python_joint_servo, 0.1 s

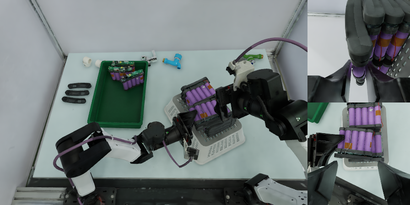R joints 28 59 83 -62 1 4, 219 -185 329, 70 35 -62, 42 -91 -4, 71. L joints -60 100 37 62 7 87, 254 -98 191, 40 -91 -2, -6 0 -100, 23. Camera -177 4 963, 54 6 -84, 2 -100 -6
right.servo_j([0.497, 1.031, 1.445, -1.089, 0.022, 0.078])
right.gripper.move(0.071)
left.servo_j([-1.044, 1.753, 0.653, 1.074, 0.115, 1.512])
left.gripper.move(0.023)

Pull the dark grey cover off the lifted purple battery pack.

right.servo_j([0.539, 1.232, 1.730, -1.223, 0.076, 0.469])
right.gripper.move(0.072)
left.servo_j([-1.037, 1.590, 0.646, 0.948, 0.124, 1.493])
left.gripper.move(0.000)
